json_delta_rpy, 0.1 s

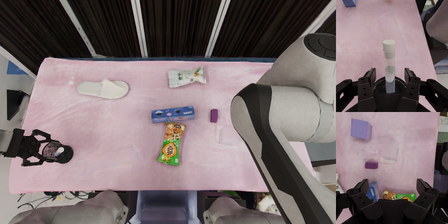R 332 -252 313, -1 0 -100, -100 1 1, 85. L 217 455 143, -1 -61 -79, -100 1 0, 51. Camera 131 -13 870, 35 2 -94, 4 -100 -1

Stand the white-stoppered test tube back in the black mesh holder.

{"left": {"position": {"x": 0.1, "y": 5.1, "z": 6.3}, "grip": 0.72}}
